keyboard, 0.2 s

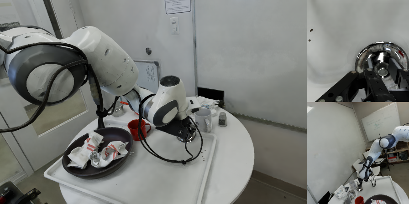R 71 546 711, 15 93 33, -81 -7 58, 31. Camera 585, -7 45 89, 99 14 0

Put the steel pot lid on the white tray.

> x31
